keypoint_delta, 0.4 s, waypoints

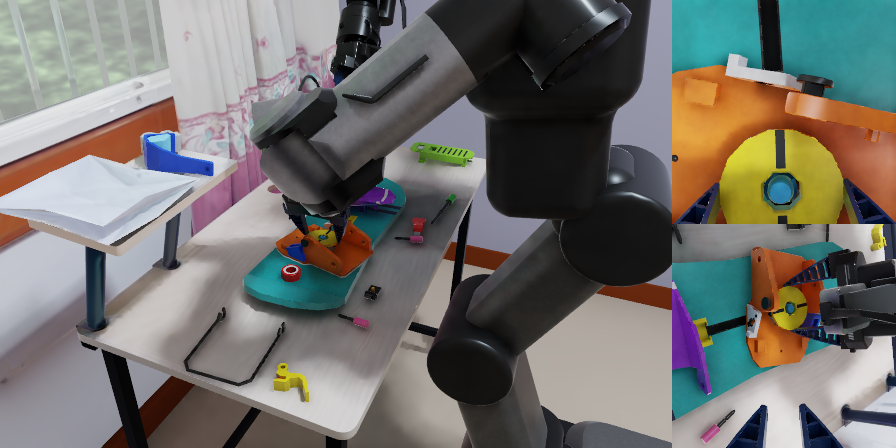R 13 369 1091, -15 75 -64, -45 -63 -64, 17. L -27 547 912, 13 94 31, 91 0 -40, 64. Camera 601, 0 50 87, 100 0 0

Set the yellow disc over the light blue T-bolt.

R500500500498497497502503503 L498500499459501521533501483
